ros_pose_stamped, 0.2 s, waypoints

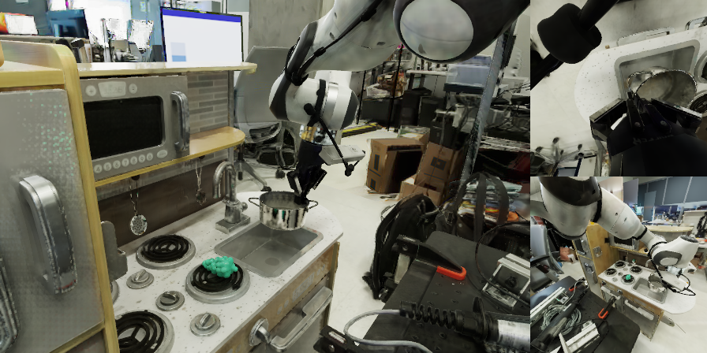R 680 -299 156, 14 7 -99, 14 99 9, 6. Camera 235 408 533, 58 -73 -36, -77 -64 4
pose: {position: {x: 0.6802, y: -0.2988, z: 0.1560}, orientation: {x: 0.071, y: 0.994, z: 0.039, w: 0.070}}
gripper: {position: 0.0061}

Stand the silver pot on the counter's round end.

pose: {position: {x: 0.6744, y: -0.3320, z: 0.1599}, orientation: {x: 0.162, y: 0.983, z: 0.042, w: 0.076}}
gripper: {position: 0.0000}
